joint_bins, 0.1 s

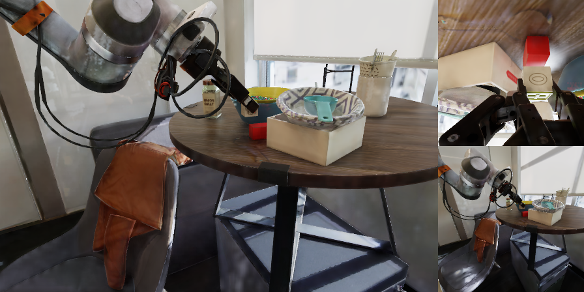R joints -87 -6 51 -134 -41 175 48, 550 -342 78, 50 -49 -71, 67 74 -4, 30. Camera 70 -618 209, 74 56 -37, 59 -81 -5

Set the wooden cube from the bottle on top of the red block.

128 128 128 128 128 128 128 1
